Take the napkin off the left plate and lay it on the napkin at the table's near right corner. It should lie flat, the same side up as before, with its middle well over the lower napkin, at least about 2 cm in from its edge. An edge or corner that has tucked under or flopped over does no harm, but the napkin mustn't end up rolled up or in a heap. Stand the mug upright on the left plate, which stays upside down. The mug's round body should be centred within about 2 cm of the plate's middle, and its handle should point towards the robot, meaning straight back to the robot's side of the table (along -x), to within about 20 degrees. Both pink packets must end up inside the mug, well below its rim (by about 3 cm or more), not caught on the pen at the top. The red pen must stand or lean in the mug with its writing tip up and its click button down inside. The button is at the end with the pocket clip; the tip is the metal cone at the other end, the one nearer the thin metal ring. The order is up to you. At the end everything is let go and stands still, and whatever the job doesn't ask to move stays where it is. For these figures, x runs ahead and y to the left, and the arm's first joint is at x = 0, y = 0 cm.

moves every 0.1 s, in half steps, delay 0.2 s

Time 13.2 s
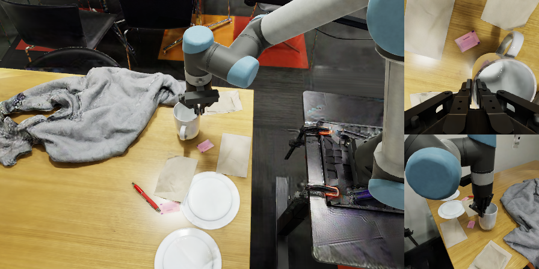C558 R498686386500600500401500484007

R482444316500418500493
R481454306500402500493
R482462302500390500493
R482468300500382502493
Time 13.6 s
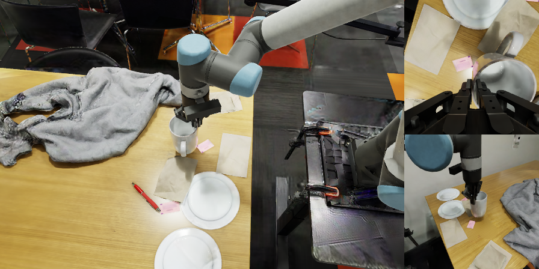C558 R497680368501600499408500460007

R480474300502378502493
R480478302502376502493
R478484301502376502493
R478490299500376502493
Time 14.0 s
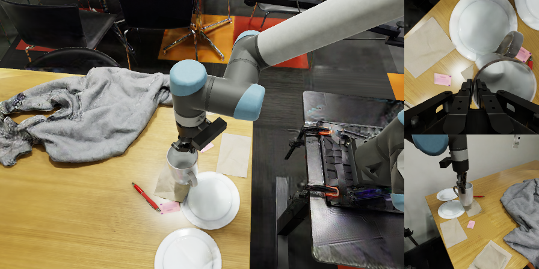C558 R494678344501600500438500421007

R478496299500380502493
R478502297500386500493
R480512300500400500493
R480520304500412500493
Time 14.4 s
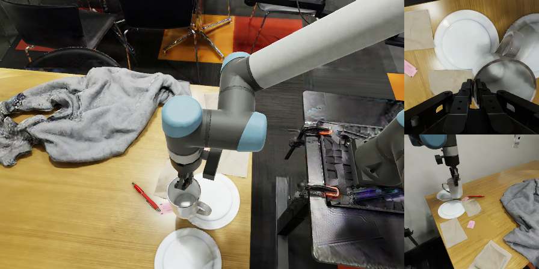C558 R492678320500600500485500401007

R482532330500438500493
R485542357500460502493
R489542402500478502493
R492540436500488502493
